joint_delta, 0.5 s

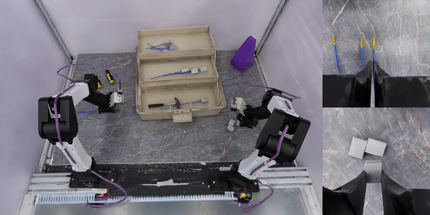R joints -27 94 57 -54 -32 -99, 274 -369 53, 22 49 -84, 95 -31 7, 24. L joints 3 104 66 -48 36 90, 332 252 47, 8 -59 -80, -100 -6 -6, 1. Camera -166 -18 943, 50 3 -86, 2 -100 -2

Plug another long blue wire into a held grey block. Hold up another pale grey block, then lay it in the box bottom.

R500485507486500501476 L497482509478487497499
